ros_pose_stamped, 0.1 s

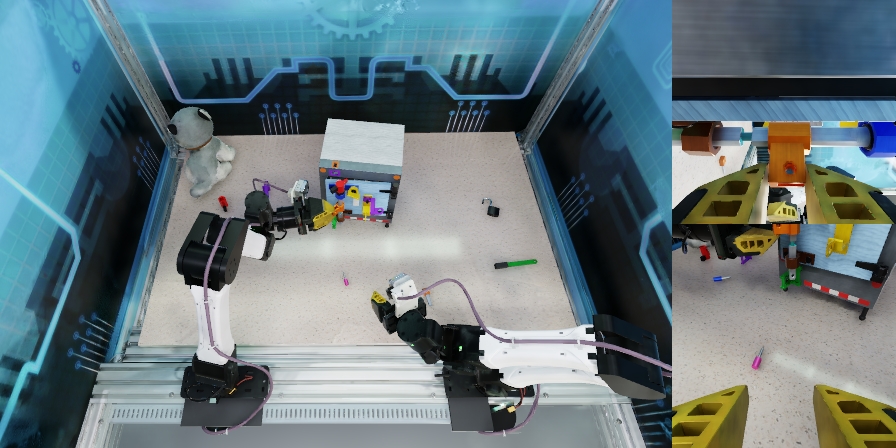R 176 -67 126, 81 44 -38, 47 -88 -2, 34. L 380 58 148, 13 -99 1, 0 1 100, 19. Camera -151 34 984, 51 1 -86, 0 -100 -1
right_pose: {position: {x: 0.1759, y: -0.0672, z: 0.1258}, orientation: {x: -0.807, y: -0.198, z: -0.538, w: 0.143}}
right_gripper: {position: 0.0340}
left_pose: {position: {x: 0.3802, y: 0.0580, z: 0.1478}, orientation: {x: 0.702, y: 0.049, z: 0.046, w: 0.709}}
left_gripper: {position: 0.0189}

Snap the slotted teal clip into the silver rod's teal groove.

right_pose: {position: {x: 0.1509, y: -0.1000, z: 0.0978}, orientation: {x: -0.826, y: -0.129, z: -0.541, w: 0.091}}
right_gripper: {position: 0.0348}
left_pose: {position: {x: 0.3801, y: 0.0580, z: 0.1477}, orientation: {x: 0.703, y: 0.048, z: 0.047, w: 0.708}}
left_gripper: {position: 0.0000}
